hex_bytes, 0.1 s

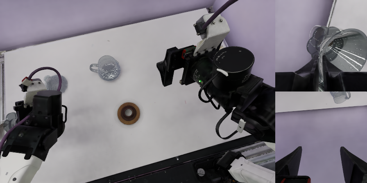R 100 422 234, -43 39 81, -90 -17 -39, 89. L -375 562 92, -83 43 35, 55 72 42, 5. Camera 781, 0 95 32, 100 0 0

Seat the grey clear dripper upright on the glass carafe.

8008008008008008000008257A37F68087C1738FFF
